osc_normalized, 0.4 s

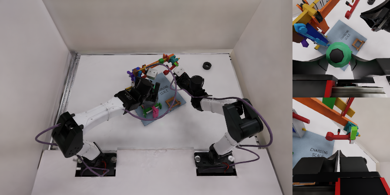R 436 -132 151, 85 49 -18, 51 -73 45, 2. L 314 32 182, 77 -32 -55, -38 -93 1, 68. Camera -169 41 950, 50 1 -87, -1 -100 -1

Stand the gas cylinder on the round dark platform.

[0.000, 0.000, 0.000, 0.000, 0.000, 0.000, 0.97, -0.009, 0.006, -0.061, 0.000, 0.000, 0.000, 0.42]
